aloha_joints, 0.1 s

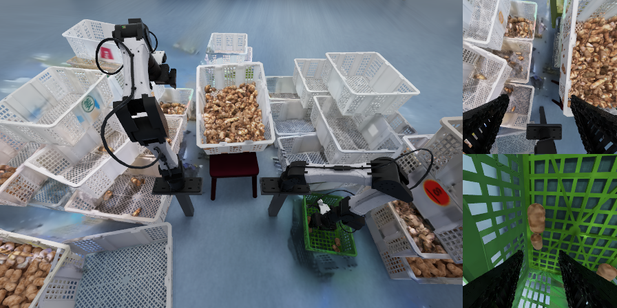R joints -111 153 52 0 3 -104, -92 -429 59, 1 21 -98, -12 -97 -21, 55. L joints 13 78 100 -85 7 10, 276 275 619, 47 -2 -88, 1 -100 2, 94. Camera -404 7 1039, 62 -1 -78, 0 -100 1
[0.224, 1.356, 1.745, -1.483, 0.124, 0.173, 1.00, -1.939, 2.673, 0.909, -0.006, 0.058, -1.822, 0.59]

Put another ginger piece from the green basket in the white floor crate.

[0.224, 1.356, 1.745, -1.483, 0.124, 0.173, 1.00, -1.957, 2.673, 0.905, 0.003, 0.054, -1.850, 0.57]
